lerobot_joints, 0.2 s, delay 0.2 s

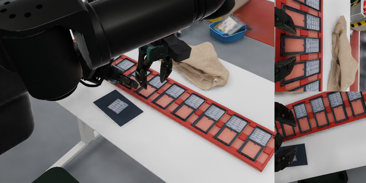R joints -104 -22 114 -96 93 -68 -9, 416 -94 111, -1 0 -100, -97 26 1, 59. L joints -29 31 -66 -105 76 17 69, 463 54 15, 70 1 -71, 2 -100 0, 65. Camera -182 -559 763, 55 49 -67, 67 -75 0
{"right_j1.pos": -104.1, "right_j2.pos": -21.9, "right_j3.pos": 114.3, "right_j4.pos": -96.3, "right_j5.pos": 93.0, "right_j6.pos": -68.4, "right_j7.pos": -9.2, "right_grip.pos": 62, "left_j1.pos": -29.5, "left_j2.pos": 31.2, "left_j3.pos": -65.7, "left_j4.pos": -105.1, "left_j5.pos": 76.3, "left_j6.pos": 16.7, "left_j7.pos": 69.4, "left_grip.pos": 69}

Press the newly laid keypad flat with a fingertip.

{"right_j1.pos": -104.1, "right_j2.pos": -21.9, "right_j3.pos": 114.3, "right_j4.pos": -96.3, "right_j5.pos": 93.0, "right_j6.pos": -68.4, "right_j7.pos": -9.2, "right_grip.pos": 63, "left_j1.pos": -30.4, "left_j2.pos": 33.0, "left_j3.pos": -64.4, "left_j4.pos": -111.1, "left_j5.pos": 79.7, "left_j6.pos": 18.9, "left_j7.pos": 74.0, "left_grip.pos": 70}
